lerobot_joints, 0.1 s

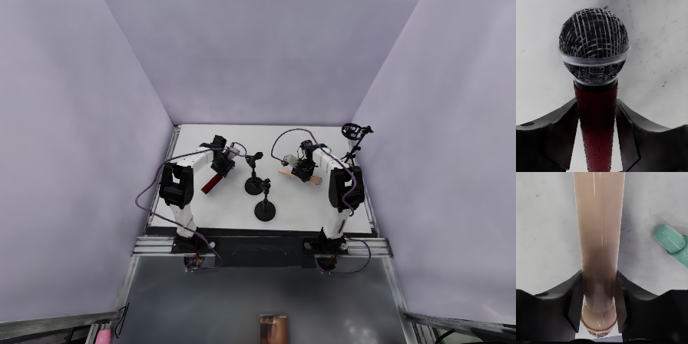R joints 11 108 77 -54 -9 -59, 343 -239 62, 8 19 -98, 94 -33 1, 34. L joints -16 110 79 -45 5 22, 369 204 59, 22 -15 -97, -61 -79 -2, 39. Camera -168 -9 978, 51 2 -86, 1 -100 -1
{"right_j1.pos": 10.7, "right_j2.pos": 107.7, "right_j3.pos": 76.9, "right_j4.pos": -53.6, "right_j5.pos": -9.4, "right_j6.pos": -58.9, "right_grip.pos": 37, "left_j1.pos": -15.9, "left_j2.pos": 110.4, "left_j3.pos": 79.3, "left_j4.pos": -44.6, "left_j5.pos": 5.1, "left_j6.pos": 22.1, "left_grip.pos": 42}

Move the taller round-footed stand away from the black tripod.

{"right_j1.pos": 13.7, "right_j2.pos": 105.6, "right_j3.pos": 74.1, "right_j4.pos": -58.0, "right_j5.pos": -10.7, "right_j6.pos": -80.6, "right_grip.pos": 0, "left_j1.pos": -16.7, "left_j2.pos": 115.7, "left_j3.pos": 87.8, "left_j4.pos": -51.8, "left_j5.pos": 11.2, "left_j6.pos": 46.1, "left_grip.pos": 0}
